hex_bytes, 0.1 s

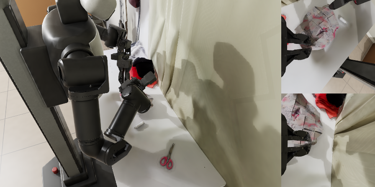R 42 856 785, 40 85 34, 51 10 -85, 9. L -107 855 951, -6 90 -43, -92 11 37, 9. Camera 931, 0 70 71, 100 0 0

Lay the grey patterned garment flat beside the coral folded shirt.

7DB7FA819800800800FFF7FB816825800800800FFF
